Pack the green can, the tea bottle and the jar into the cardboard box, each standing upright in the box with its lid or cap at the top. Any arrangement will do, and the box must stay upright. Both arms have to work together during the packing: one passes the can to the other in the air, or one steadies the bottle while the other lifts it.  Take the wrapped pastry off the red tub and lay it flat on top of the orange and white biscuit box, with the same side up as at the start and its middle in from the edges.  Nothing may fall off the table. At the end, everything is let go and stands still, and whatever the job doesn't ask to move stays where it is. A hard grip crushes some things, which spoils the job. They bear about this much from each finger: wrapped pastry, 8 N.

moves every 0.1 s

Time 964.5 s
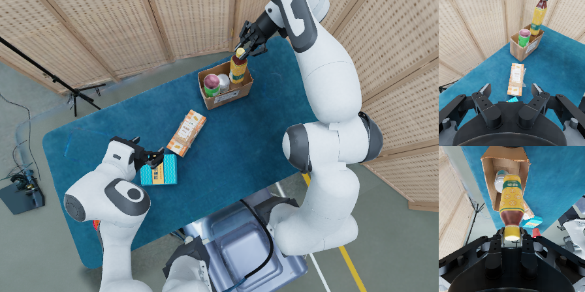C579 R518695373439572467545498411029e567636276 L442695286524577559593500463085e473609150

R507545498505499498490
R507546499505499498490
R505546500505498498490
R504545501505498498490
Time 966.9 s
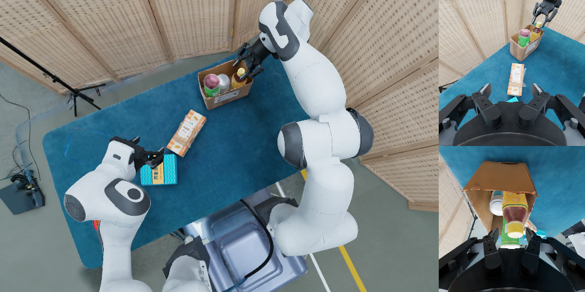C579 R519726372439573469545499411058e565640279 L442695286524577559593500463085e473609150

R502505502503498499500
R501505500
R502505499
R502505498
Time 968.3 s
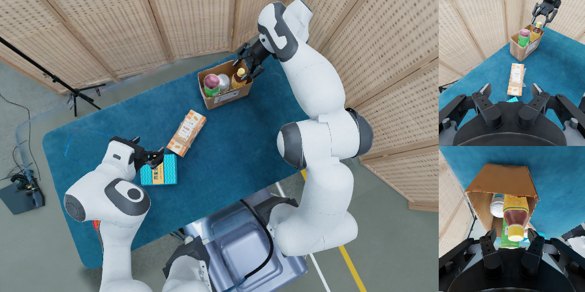C579 R520727372440574469547501412068e565639279 L442695286524577559593500463085e473609150

R504475503500500500521
R506461504500500500512
R508449504
R510443502
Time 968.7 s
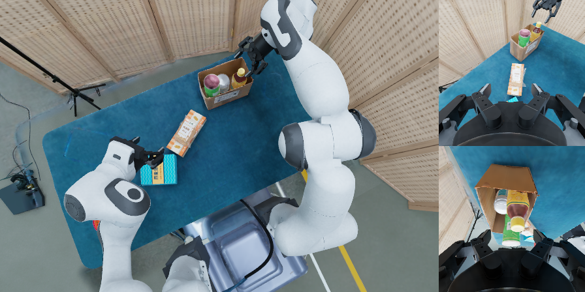C579 R521719374440575471547504412085e565638278 L442695286524577559593500463085e473609150

R509450500497501500500
R508461499496501500500
R505476498496501500500
R503487497495500500500
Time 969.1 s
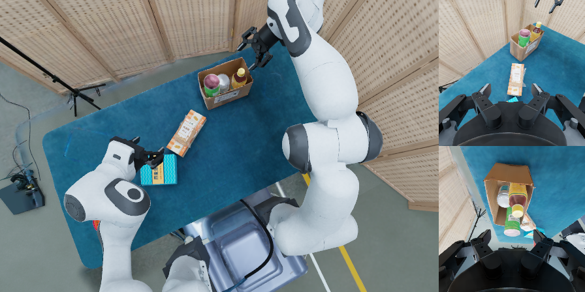C579 R523709375440575472547504412085e567636276 L442695286524577559593500463085e473609150

R502493496495500500500
R502494496495500500500
R501494497496501500500
R501494498496501500500
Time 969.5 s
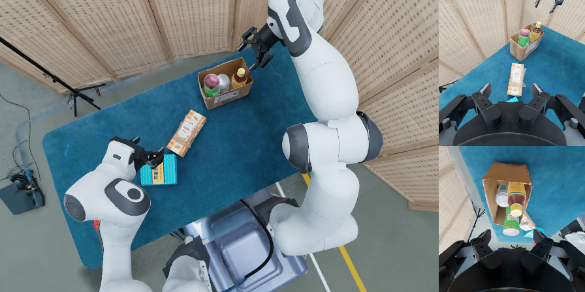C579 R523709374441575471547503412085e567636276 L442695286524577559593500463085e473609150

R501495499497500500500
R501496500
hold
R499501502
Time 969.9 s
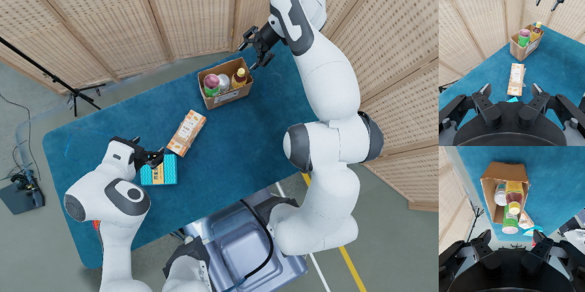C579 R524707374441574470546501411085e567636276 L442695286524577559593500463085e473609150

R498503502
R498502501
hold
hold
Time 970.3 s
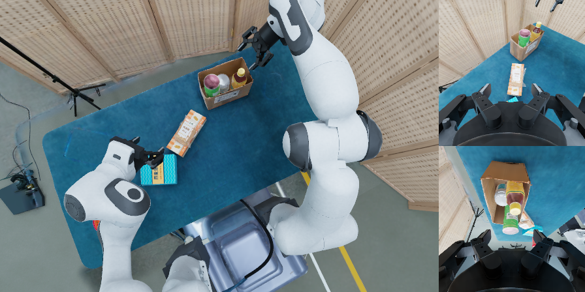C579 R523708374441574469547501412085e567637277 L442695286524577559593500463085e473609150

hold
hold
hold
hold
